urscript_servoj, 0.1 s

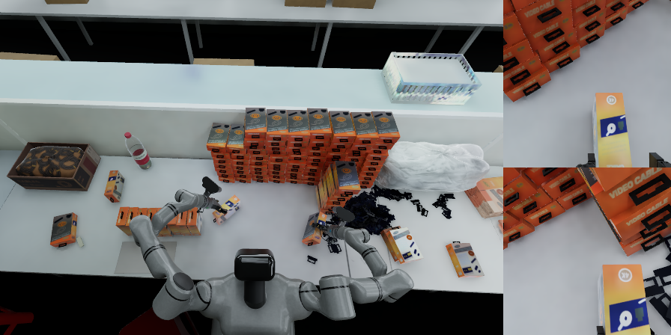R joints 7 73 -113 -87 -107 -45 211, 363 -327 100, 43 24 -87, -34 -85 -40, 46. L joints -51 -75 137 69 90 47 -166, 459 170 149, 30 -32 -90, -73 -69 0, 65. Camera -109 14 1395, 54 0 -84, 0 -100 0
servoj([0.1299, 1.2767, -1.9804, -1.5178, -1.8700, -0.7791, 3.6828]) # right
rq_move(76) # right
servoj([-0.8942, -1.3056, 2.3981, 1.2029, 1.5722, 0.8264, -2.8977]) # left
rq_move(3) # left

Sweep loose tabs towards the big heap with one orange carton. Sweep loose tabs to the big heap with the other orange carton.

servoj([0.0639, 1.2062, -1.9638, -1.5487, -1.6583, -0.8203, 3.3414]) # right
rq_move(140) # right
rq_move(1) # left
